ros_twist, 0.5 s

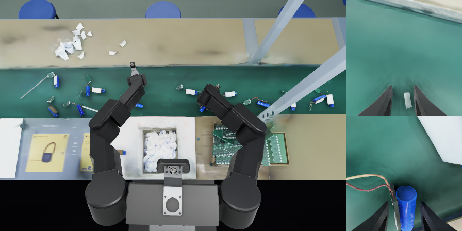R 471 -162 7, -11 9 -99, -60 -80 -1, 38. L 614 224 3, 40 13 -91, 30 -95 -1, 26. Camera 53 -1 1164, 30 1 -95, 3 -100 0

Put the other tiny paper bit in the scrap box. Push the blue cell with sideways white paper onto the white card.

right_twist: {linear: {x: 0.001, y: 0.000, z: 0.000}, angular: {x: 0.00, y: 0.00, z: 0.00}}
right_gripper: {position: 0.023}
left_twist: {linear: {x: 0.003, y: 0.000, z: 0.003}, angular: {x: 0.01, y: -0.02, z: 0.00}}
left_gripper: {position: 0.011}
